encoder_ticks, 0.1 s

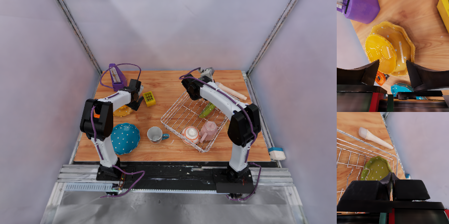R joints 32 112 99 -71 66 36, 384 -240 200, 52 -75 -40, -39 -63 67, 4. L joints -12 110 72 -25 -29 16, 419 308 48, 48 39 -79, -22 -82 -53, 85. Camera -113 11 855, 51 3 -86, 2 -100 -2
2412,3320,3169,1242,2796,2461,4,1909,3302,2870,1759,1720,2234,85

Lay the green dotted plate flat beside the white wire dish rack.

2412,3323,3182,1226,2801,2461,0,1912,3297,2892,1765,1733,2243,91
